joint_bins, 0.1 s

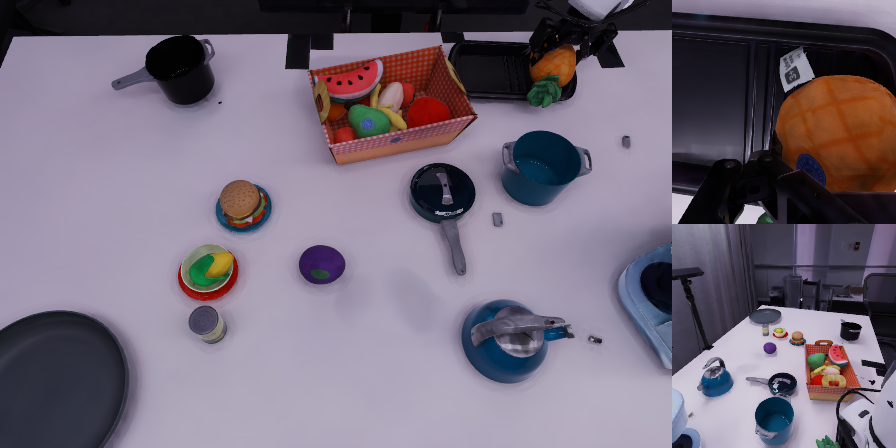R joints 25 29 12 -132 -22 153 55, 376 299 44, -5 -11 -99, -2 99 -11, 75. Camera 1074 -137 721, -45 0 -89, 1 100 0

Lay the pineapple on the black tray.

128 128 128 128 128 128 128 101
